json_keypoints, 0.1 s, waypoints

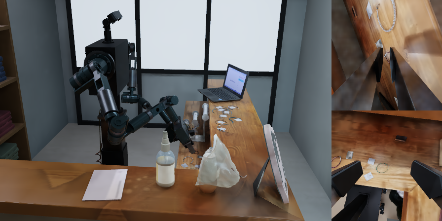R 492 -310 -43, 49 6 -87, 13 -99 0, 80. L 460 -72 -149, 64 -39 -66, -56 35 -75, 11. Camera 518 -1837 712, -10 93 -34, 99 10 0
{"right": {"points": [433.2, -317.3, 61.3, 485.7, -260.4, -43.2, 498.8, -359.5, -42.7]}, "left": {"points": [382.6, -25.5, -70.1, 451.0, -66.8, -161.0, 468.2, -77.5, -138.0]}}

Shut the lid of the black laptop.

{"right": {"points": [433.7, -317.1, 61.3, 485.7, -260.4, -43.5, 499.0, -359.5, -42.7]}, "left": {"points": [363.4, -18.6, -3.6, 434.5, -62.6, -90.2, 445.7, -69.6, -75.1]}}
